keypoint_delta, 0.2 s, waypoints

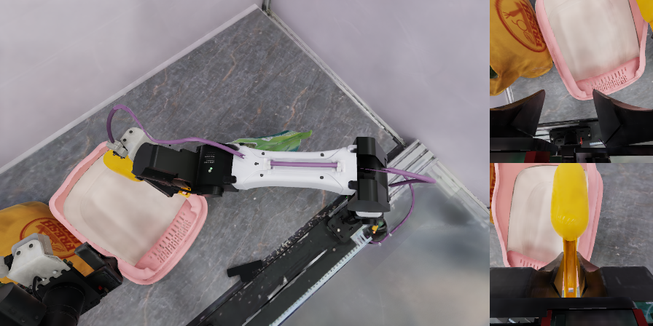R -206 612 133, -72 67 20, 40 17 90, 21. L -307 562 -68, -33 78 54, 84 -2 54, 82. Camera 801, 0 96 27, 100 0 0

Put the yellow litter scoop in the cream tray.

R472513474511505518494499479 L500500500
